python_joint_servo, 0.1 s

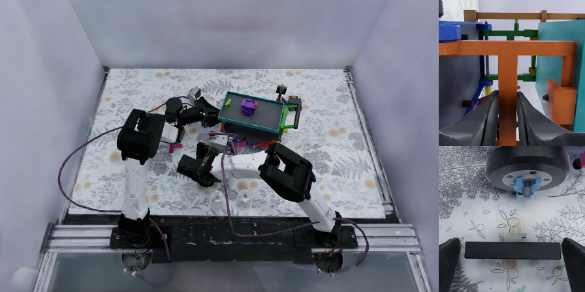R joints 68 125 86 -39 58 77, 282 46 26, 83 -24 -51, -27 -96 0, 87. L joints -16 129 62 66 56 -90, 419 23 118, 32 -95 0, 0 0 100, 14. Camera -194 36 937, 50 1 -86, 0 -100 -1
right.servo_j([1.187, 2.185, 1.500, -0.689, 1.020, 1.351])
right.gripper.move(0.087)
left.servo_j([-0.276, 2.245, 1.088, 1.157, 0.979, -1.578])
left.gripper.move(0.014)

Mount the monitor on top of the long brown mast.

right.servo_j([1.187, 2.186, 1.500, -0.689, 1.020, 1.350])
right.gripper.move(0.084)
left.servo_j([-0.282, 2.240, 1.082, 1.155, 0.975, -1.577])
left.gripper.move(0.000)
